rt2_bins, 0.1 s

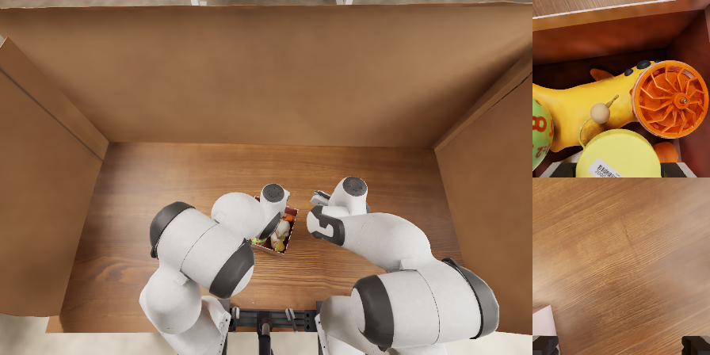R 357 -225 176, 0 0 -100, -48 -88 -1, 77. L 359 9 101, 0 1 -100, 90 -43 -1, 49. Camera 25 13 1223, 42 2 -91, 2 -100 -1

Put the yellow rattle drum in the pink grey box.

0 128 128 128 128 128 128 0 128 128 127 128 128 128 238
